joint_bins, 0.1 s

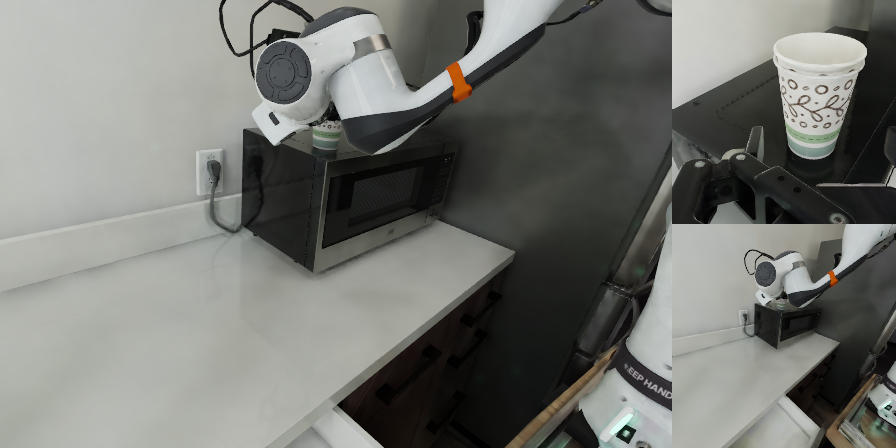R joints 31 12 9 -111 -84 103 -57, 633 208 390, 72 -65 -25, -68 -74 -3, 88. Camera -23 661 503, 71 -58 -41, -58 -80 12

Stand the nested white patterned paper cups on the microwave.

128 127 128 127 128 129 128 254
